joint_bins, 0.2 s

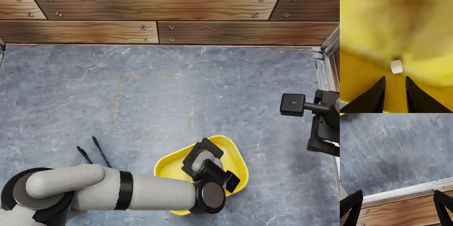R joints -74 66 -78 -97 11 35 -63, 423 -333 207, -1 0 -100, 96 -27 -1, 89. L joints -56 1 -97 -88 -30 59 -66, 377 -67 48, 24 20 -95, -81 58 -8, 25. Camera 254 -24 777, 33 4 -94, 4 -100 -3

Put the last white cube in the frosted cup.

128 128 128 128 128 128 128 253 129 130 125 128 125 121 134 76
